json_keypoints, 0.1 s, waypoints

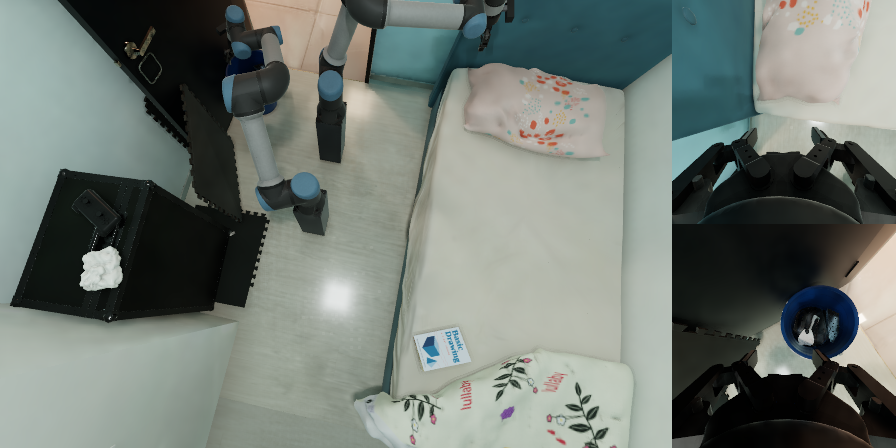R -526 392 555, -30 4 -95, 50 86 -13, 85. L 610 511 782, 17 4 -98, 9 -100 -3, 85. Camera 221 -673 1881, -5 23 -97, 98 21 0
{"right": {"points": [-489.7, 387.6, 669.3, -552.5, 347.0, 561.8, -499.9, 436.7, 548.4]}, "left": {"points": [589.4, 505.6, 900.4, 614.6, 458.6, 780.8, 605.1, 563.0, 783.8]}}

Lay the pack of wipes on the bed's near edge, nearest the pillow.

{"right": {"points": [-457.6, 304.9, 748.1, -520.8, 259.3, 642.8, -474.9, 352.4, 627.3]}, "left": {"points": [589.6, 505.2, 900.6, 614.6, 458.3, 780.9, 605.3, 562.8, 784.1]}}
